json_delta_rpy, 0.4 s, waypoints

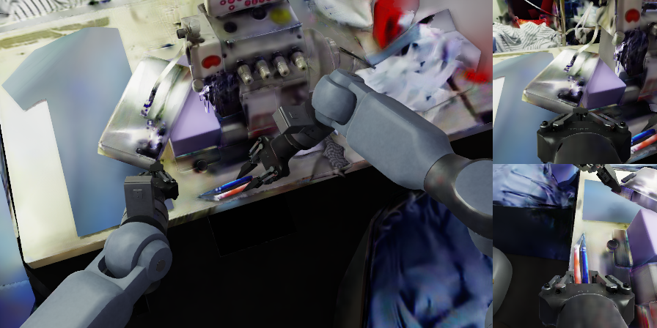R 642 -93 13, 1 61 -79, 100 7 7, 27. L 701 60 93, 78 -25 -58, -30 -95 0, 0. Camera 133 79 1150, 43 -15 -89, -33 -94 0

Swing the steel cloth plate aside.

{"right": {"position": {"x": 0.9, "y": 0.5, "z": -0.5}, "rotation": {"roll": 0.6, "pitch": 0.2, "yaw": -0.6}, "grip": 0.38}, "left": {"position": {"x": 11.1, "y": 46.9, "z": 0.6}, "rotation": {"roll": 0.1, "pitch": 0.0, "yaw": -0.1}}}
